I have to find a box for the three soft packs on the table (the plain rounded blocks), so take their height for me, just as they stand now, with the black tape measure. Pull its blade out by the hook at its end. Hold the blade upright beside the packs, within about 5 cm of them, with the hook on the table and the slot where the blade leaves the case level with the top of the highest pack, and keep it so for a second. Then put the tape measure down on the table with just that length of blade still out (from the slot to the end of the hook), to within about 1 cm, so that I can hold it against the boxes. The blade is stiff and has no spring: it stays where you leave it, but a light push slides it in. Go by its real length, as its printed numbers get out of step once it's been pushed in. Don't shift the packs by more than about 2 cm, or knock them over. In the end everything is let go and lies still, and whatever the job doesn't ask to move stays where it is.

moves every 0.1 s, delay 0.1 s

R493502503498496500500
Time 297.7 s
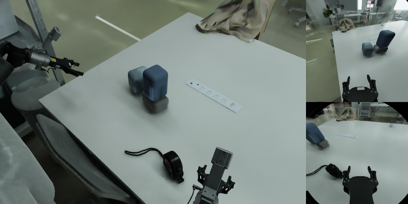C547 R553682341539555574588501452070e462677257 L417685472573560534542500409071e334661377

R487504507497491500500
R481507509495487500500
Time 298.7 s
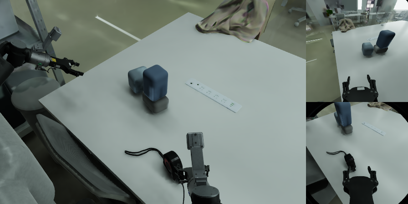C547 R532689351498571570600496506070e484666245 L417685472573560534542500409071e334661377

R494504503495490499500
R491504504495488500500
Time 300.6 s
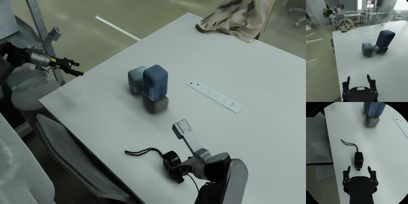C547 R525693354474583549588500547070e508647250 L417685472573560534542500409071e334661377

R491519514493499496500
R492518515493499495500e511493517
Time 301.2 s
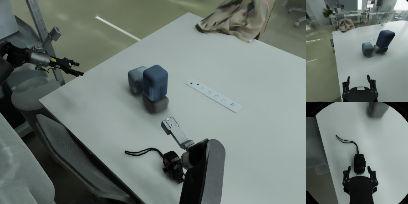C547 R521704360482591536588499547066e511646259 L417685472573560534542500409071e334661377

R497507506497500499500e507492509
R498505505498500499500e507490506
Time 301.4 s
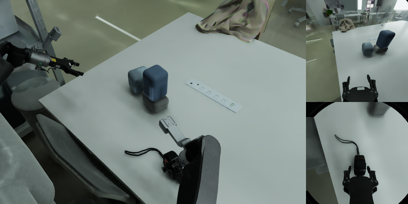C547 R520706362482592534588500547065e513644261 L417685472573560534542500409071e334661377

R501504502498500498500
R500504503498500499500
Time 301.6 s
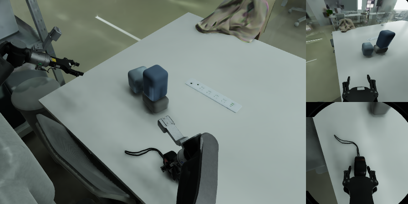C547 R520706362483593533588499547065e513644262 L417685472573560534542500409071e334661377

R499506504497500499500
R498505504
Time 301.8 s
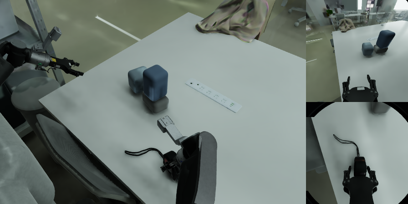C547 R520707362484594531588500547065e513644263 L417685472573560534542500409071e334661377

R498502503499500499460e504493503
R500500501500500499460e504493500
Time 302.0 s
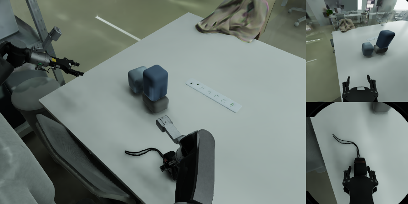C547 R519708363484594531588500547053e514643264 L417685472573560534542500409071e334661377

R502499499500500499460
R501499500500500500460
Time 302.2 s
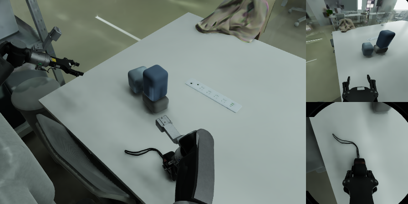C547 R519708363485594530588499547042e514642264 L417685472573560534542500409071e334661377

R501499501500500500460
R501499501500500500460
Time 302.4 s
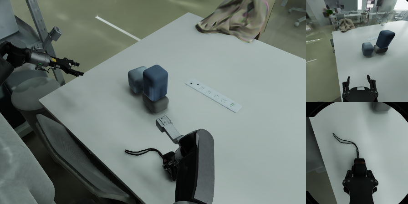C547 R519708363485594530588499547042e514642264 L417685472573560534542500409071e334661377

R500499501
hold
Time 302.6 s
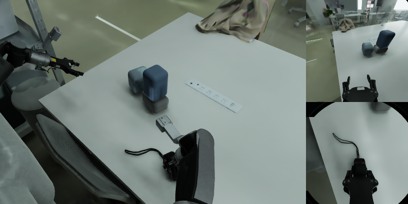C547 R519708363485594530588499547042e514642264 L417685472573560534542500409071e334661377

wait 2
R497487503503500502490 L507493491500503499500
R494476505505499503490 L514486483500505499500
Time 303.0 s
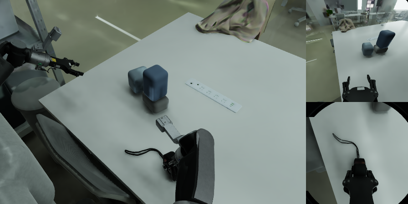C547 R519707363483594531588500547042e514642264 L418684471573559533540500409071e334661377

R489463509508499505490 L522479474500507498500
R484456513510499507490 L526475469500509498500
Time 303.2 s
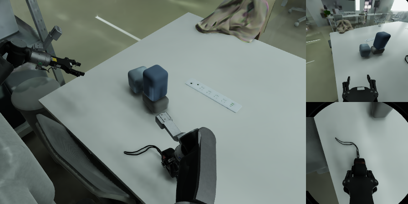C547 R516700365480591536588501548042e515641263 L422680467576559529536500407071e334661377

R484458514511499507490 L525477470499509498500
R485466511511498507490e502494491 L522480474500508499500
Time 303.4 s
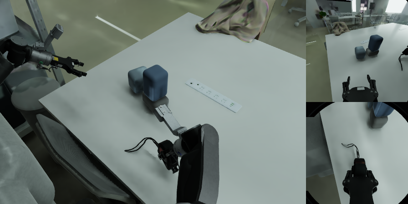C547 R513690369475587543587501549038e515640261 L427676460578558524530498405071e334660378

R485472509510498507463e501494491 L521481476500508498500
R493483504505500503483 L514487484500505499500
